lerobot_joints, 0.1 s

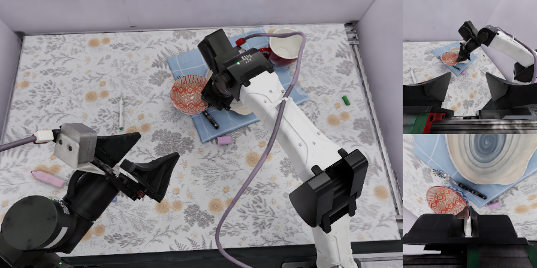R joints 28 134 128 -64 4 61, 449 -40 102, 34 9 -94, -50 -83 -26, 5. L joints -38 54 49 -1 -1 -24, 273 80 309, 81 -58 -10, -51 -76 40, 93. Camera 146 1 746, 32 -2 -95, -4 -100 0
{"right_j1.pos": 28.1, "right_j2.pos": 133.9, "right_j3.pos": 127.9, "right_j4.pos": -64.2, "right_j5.pos": 4.0, "right_j6.pos": 60.7, "right_grip.pos": 6, "left_j1.pos": -37.7, "left_j2.pos": 54.2, "left_j3.pos": 48.9, "left_j4.pos": -0.6, "left_j5.pos": -1.0, "left_j6.pos": -24.4, "left_grip.pos": 100}

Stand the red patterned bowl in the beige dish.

{"right_j1.pos": 23.0, "right_j2.pos": 131.6, "right_j3.pos": 129.7, "right_j4.pos": -66.1, "right_j5.pos": 1.0, "right_j6.pos": 54.9, "right_grip.pos": 0, "left_j1.pos": -37.7, "left_j2.pos": 54.2, "left_j3.pos": 48.9, "left_j4.pos": -0.6, "left_j5.pos": -1.0, "left_j6.pos": -24.4, "left_grip.pos": 100}
